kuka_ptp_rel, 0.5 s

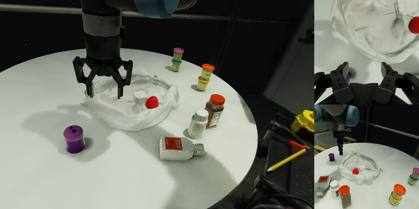R joints -176 -58 94 -127 -90 52, 629 181 116, 0 0 -100, -74 -67 0, 62. Camera 299 457 383, 42 -70 -57, -80 -58 12

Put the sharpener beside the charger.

PTP_REL {A1 -11.91, A2 0.39, A3 2.27, A4 -2.62, A5 0.33, A6 -27.74}
GRIP(62.1)
